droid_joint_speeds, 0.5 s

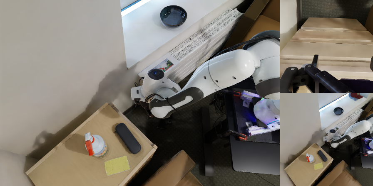R joints 11 48 -9 -101 35 153 -78, 677 35 18, 13 16 -98, -77 64 0, 90. Camera 666 414 1050, 3 -43 -90, -100 -9 1

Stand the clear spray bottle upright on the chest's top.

done
